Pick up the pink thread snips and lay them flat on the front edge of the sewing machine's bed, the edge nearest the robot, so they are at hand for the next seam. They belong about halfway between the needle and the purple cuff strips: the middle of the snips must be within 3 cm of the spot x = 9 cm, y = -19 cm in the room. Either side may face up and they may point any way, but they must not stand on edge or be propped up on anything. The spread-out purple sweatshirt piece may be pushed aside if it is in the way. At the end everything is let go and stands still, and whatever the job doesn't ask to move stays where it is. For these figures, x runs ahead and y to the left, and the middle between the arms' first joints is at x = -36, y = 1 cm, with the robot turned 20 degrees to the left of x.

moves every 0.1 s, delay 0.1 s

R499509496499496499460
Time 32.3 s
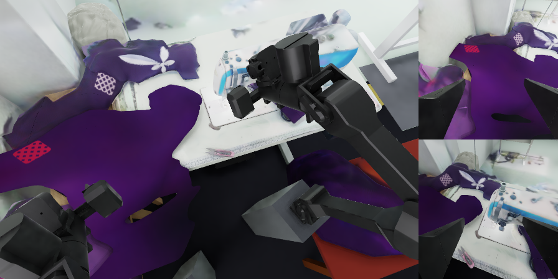C569 R524617341457565563581497559086 L429619267449560561577500564087

R498519492497493498460
R496539484495485495475
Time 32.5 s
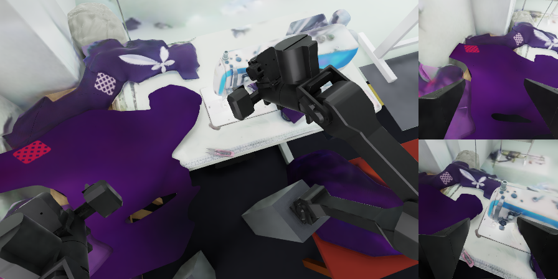C569 R524621339455567559578497562048 L429619267449560561577500564086

R495552477493480494500
R494560474493477492508
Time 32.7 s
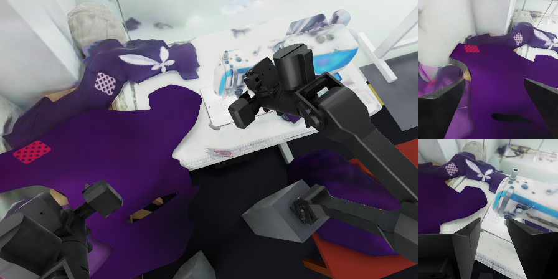C569 R523631335451571550569497572047 L429619267449560561577500564086

R495560473493477492500
R495560473494476491500
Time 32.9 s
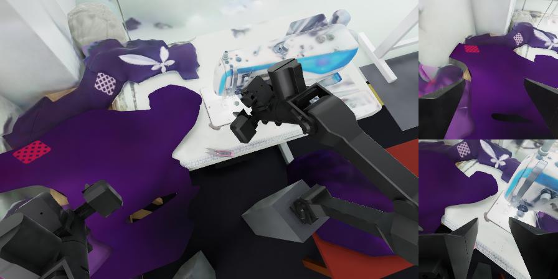C569 R522643329448576538557498582045 L429619267449560561577500564086

R495561473494476491500
R495560474495477491500
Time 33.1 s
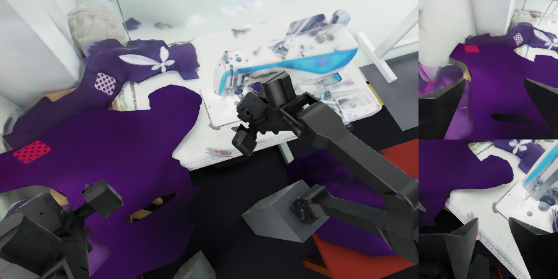C569 R521655324447581525542499591045 L429619267449560561577500564086

R495559474496477490500
R496543481498483493500
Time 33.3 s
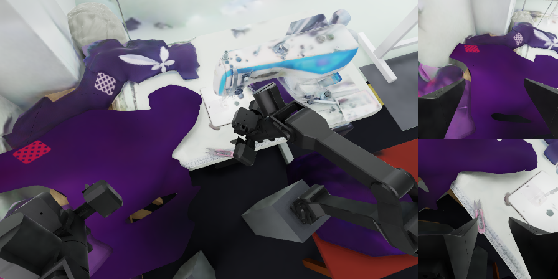C569 R520667319449585514527500596045 L429619267449560561577500564086

R498530487499488495500
R499513494499495498500
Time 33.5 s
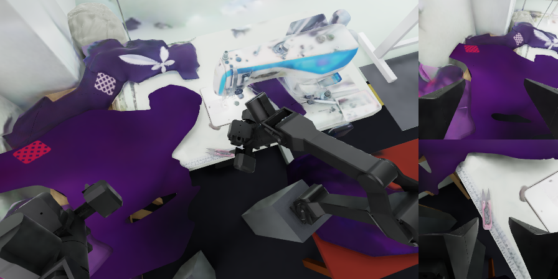C569 R520673316451587509519500598045 L429619267449560561577500564086

R500505497
hold
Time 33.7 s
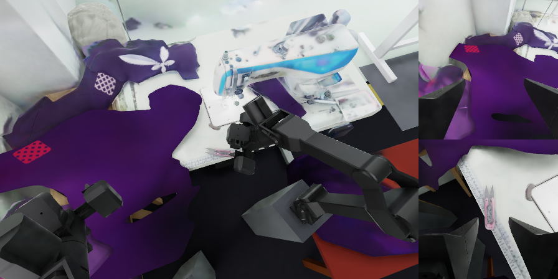C569 R520674315452587508516500599045 L429619267449560561577500564086

hold
R495507500
R491513499
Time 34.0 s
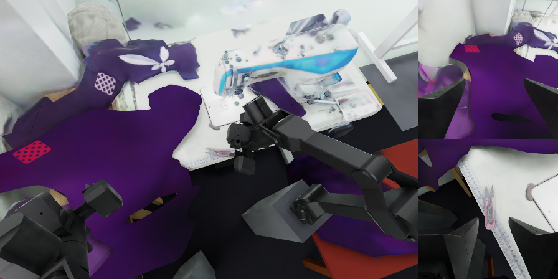C569 R519675315452587508516501599045 L429619267449560561577500564086

R490518498
R490518498500501500500
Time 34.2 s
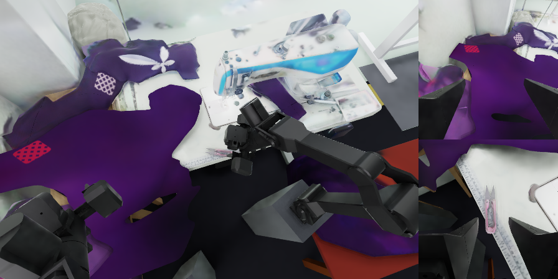C569 R517678315452587508516501599045 L429619267449560561577500564086

R490517499
R491515499
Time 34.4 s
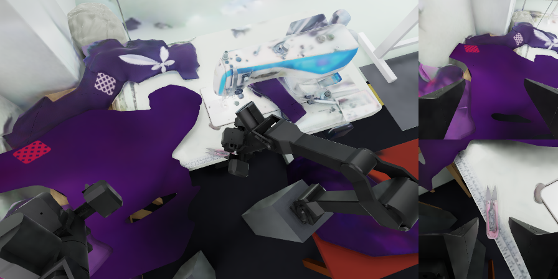C569 R515682315452587508517500598045 L429619267449560561577500564086

R494511500
R496508501
